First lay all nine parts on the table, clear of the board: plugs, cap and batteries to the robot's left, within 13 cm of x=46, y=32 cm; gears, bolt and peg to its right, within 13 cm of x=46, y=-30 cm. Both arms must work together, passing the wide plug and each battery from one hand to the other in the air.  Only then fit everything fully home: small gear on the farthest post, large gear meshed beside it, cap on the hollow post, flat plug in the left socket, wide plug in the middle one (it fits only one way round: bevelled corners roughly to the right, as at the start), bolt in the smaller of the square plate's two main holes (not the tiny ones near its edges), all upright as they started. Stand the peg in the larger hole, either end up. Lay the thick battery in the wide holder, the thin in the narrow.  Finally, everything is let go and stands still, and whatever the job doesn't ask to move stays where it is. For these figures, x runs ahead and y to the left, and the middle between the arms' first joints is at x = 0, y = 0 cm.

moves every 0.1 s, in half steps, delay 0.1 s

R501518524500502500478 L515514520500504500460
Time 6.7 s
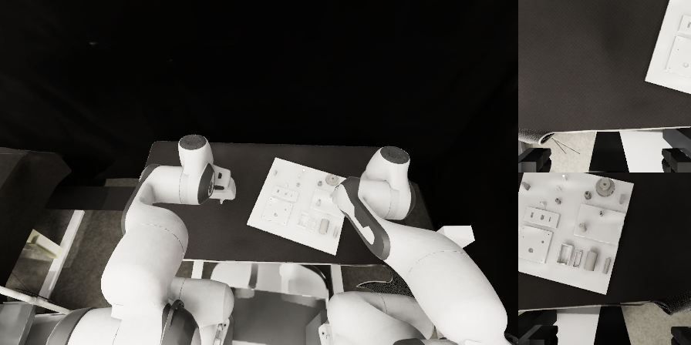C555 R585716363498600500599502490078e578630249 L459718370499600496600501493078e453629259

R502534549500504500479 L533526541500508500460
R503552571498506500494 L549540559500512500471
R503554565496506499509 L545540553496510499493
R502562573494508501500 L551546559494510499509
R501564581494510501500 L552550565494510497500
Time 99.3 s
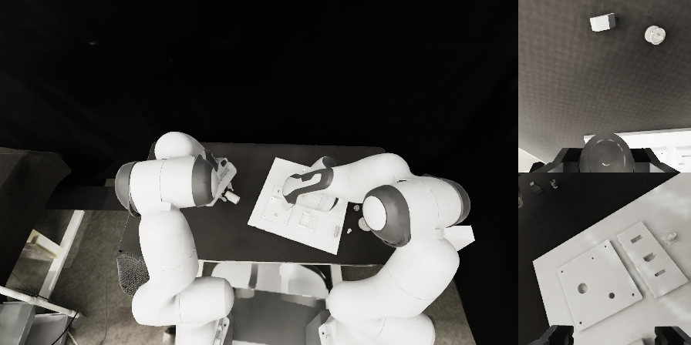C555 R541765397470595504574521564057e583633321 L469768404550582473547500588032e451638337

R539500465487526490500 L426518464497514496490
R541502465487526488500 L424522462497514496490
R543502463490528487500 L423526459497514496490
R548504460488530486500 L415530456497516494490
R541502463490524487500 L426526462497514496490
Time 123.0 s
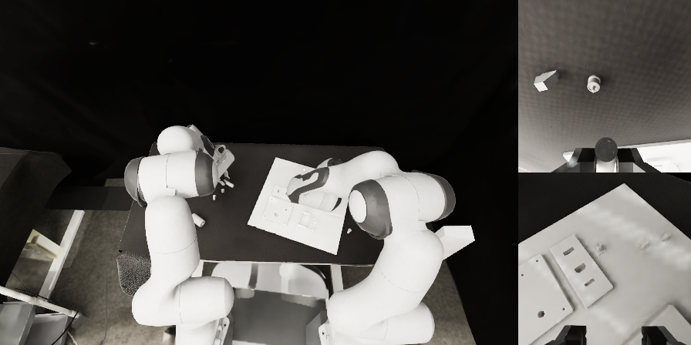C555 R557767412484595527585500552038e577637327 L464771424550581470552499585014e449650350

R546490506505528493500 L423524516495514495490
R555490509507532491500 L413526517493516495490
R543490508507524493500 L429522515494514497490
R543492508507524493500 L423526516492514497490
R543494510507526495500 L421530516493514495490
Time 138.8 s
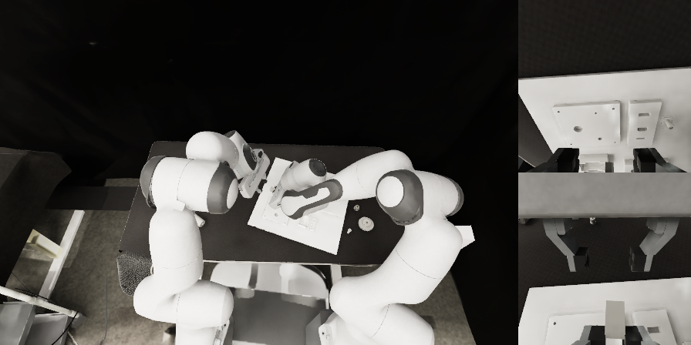C555 R519764409456587521541499591011e595647337 L508763413546586480540500592039e464639337

R468506510
R475508507
R479508505
R484508502
R486508502
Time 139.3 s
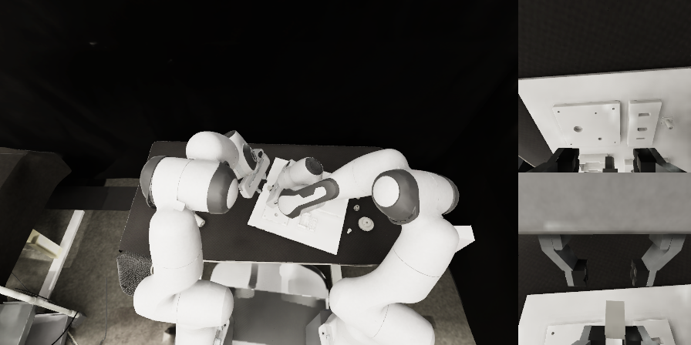C555 R517764410456587521541499591011e594647338 L508763413546586480540500592039e464639337

R486508500
R486508500
R486506500
R490504503
R494502503
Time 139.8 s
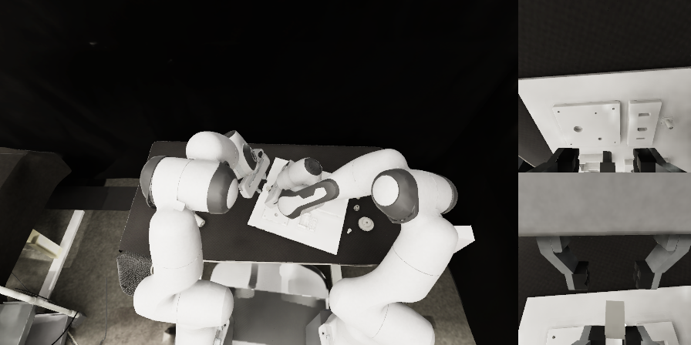C555 R515765410455587520541500591011e594648339 L508763413546586480540500592039e464639337

hold
hold
hold
hold
hold
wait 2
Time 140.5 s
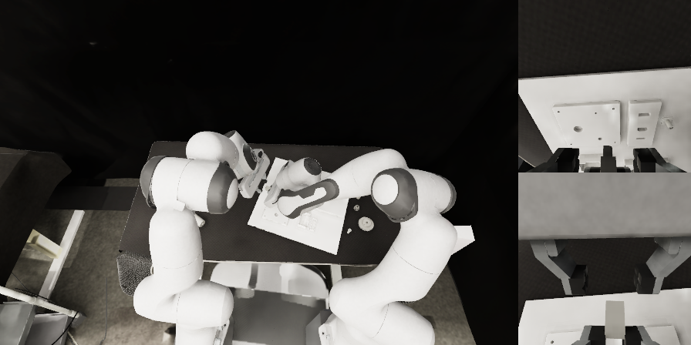C555 R515765410455587520541501591011e594649339 L508763413546586480540500592039e464639337

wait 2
R503498496
R503498496
R503498496
R503500496
R503500496
R503500496
R503498496
R503498496 L506500499
L510500497
L517500496500502502500
L519502494
L515502496
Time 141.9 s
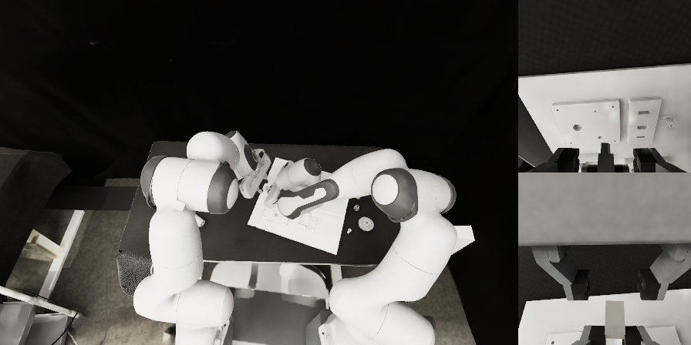C555 R515765410454587520541501591011e594649339 L509763412547586480541499591039e464639337

L508502497
L504502499
hold
hold
hold
hold
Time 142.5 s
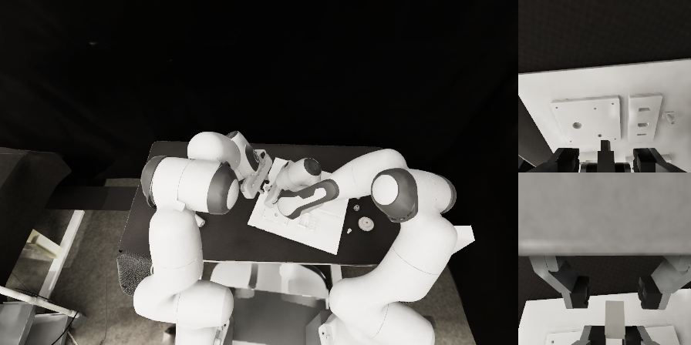C555 R515765410455587521541500591011e594649339 L510763412546586480542499591039e464639337

hold
hold
hold
hold
hold
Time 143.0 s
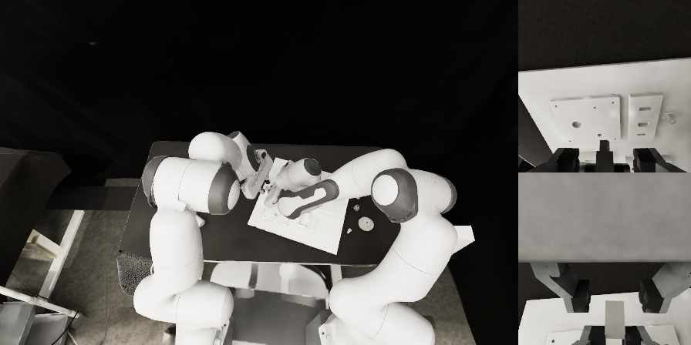C555 R515764410455587521541500591011e594649339 L511763412546586480541500591039e465639337

hold
L500500500500500500461
L500500500500500500461
L500500500500500500477
L500500500500500500489
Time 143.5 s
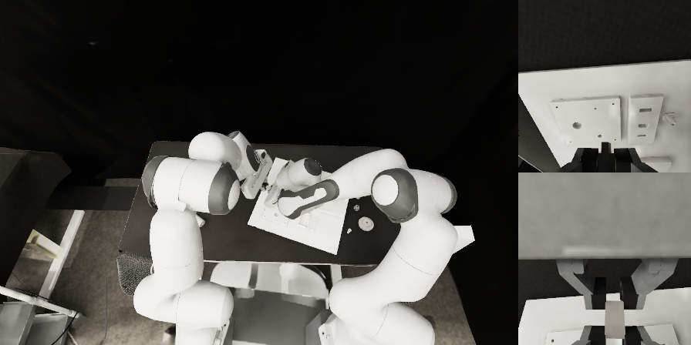C555 R515764410455587521542500591011e594649339 L510763412546587480541500591011e465639337

L500500500500500500489
L500500500500500500489
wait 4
R498502500500498500525
R498502500500498500525
R498502500500498500523
hold
hold
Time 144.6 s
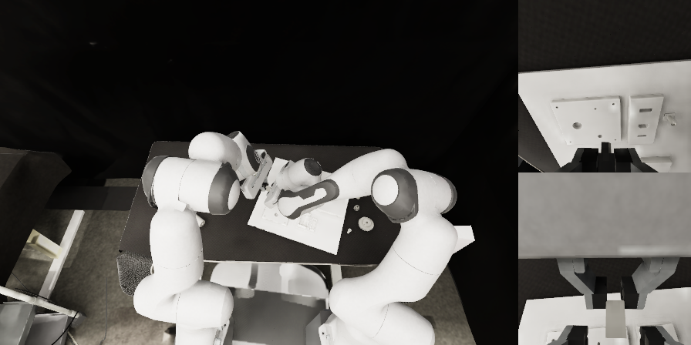C555 R515765410455587521542500591036e595649339 L510763412546587480541500591011e465639337

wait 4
R519492492
R539484483
R567480479496510499500 L478500511
R592480476494520497500 L455500520
R605486482491530493500 L427504518500508498490
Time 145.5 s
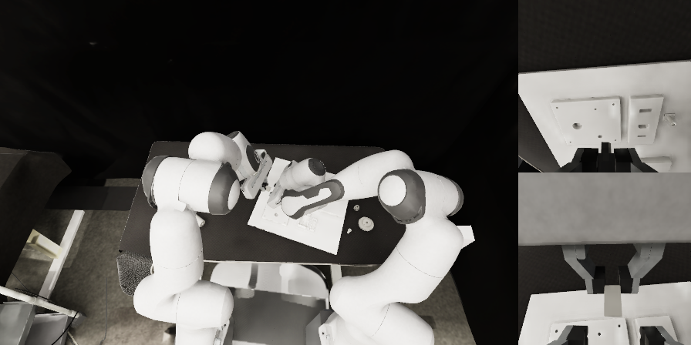C555 R521763409454586520544502590036e598647336 L509763412545587480540500591011e464639337

R607490486487538490500 L407510514498516498490
R586490489487538490500 L416510507497520496490
R578490492487538490500 L418518495497524494490
R575490496487540490500 L423524484497528492490
R579492497485540490500 L427530476497530492490
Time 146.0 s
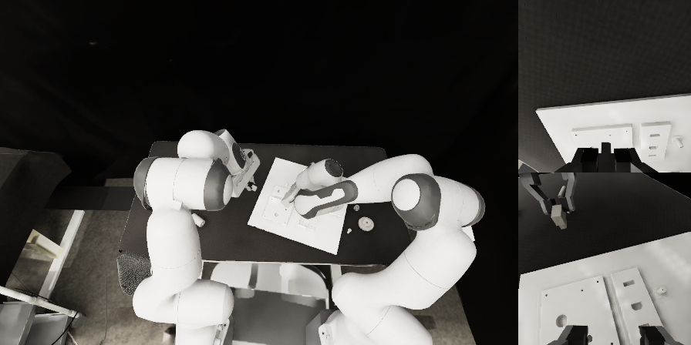C555 R537763408461589522560506580036e603643330 L493765413543587476548500588011e460639338

R587496500485542490500 L424540468495530491490
R591498502485544490500 L420548461495532491490
R588498504487542492500 L422548461495532491490
R588498504487542492500 L425554460495532491490
R586498504487542492500 L429558460495532491490
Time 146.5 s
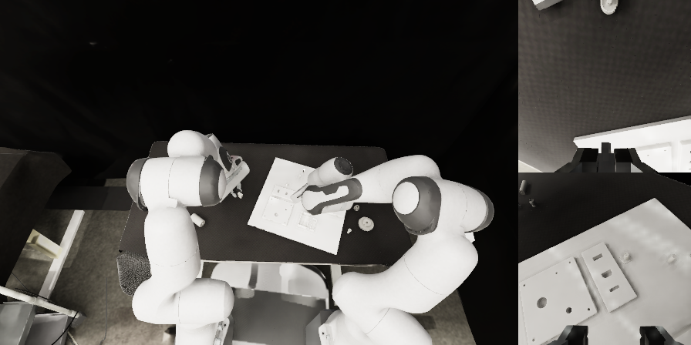C555 R552764409469593522576510564036e602640326 L478771406539586468563501578011e456641340

R584498503487542492500 L435560461495530491490
R590498506485546490500 L453562472497526494490
R594496509485548490500 L468562480497520494490
R577494510487542492500 L483552490497514494490
R577492514487542492500 L492546499499510494490
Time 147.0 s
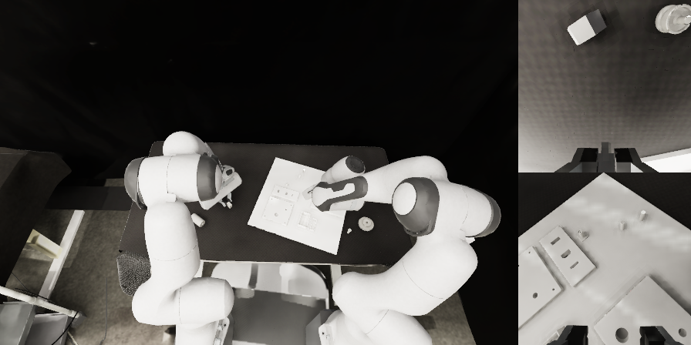C555 R569766409478596519589511543036e601638323 L469780400536585461572501569011e453644344

R578494519487544492500 L495542505501508494490
R566494517489540492500 L496536512501506496490
R572496520489542492500 L496528514501506496490
R576496518487544492500 L496520514501504496490
R566496517489538494500 L498516514503504496490
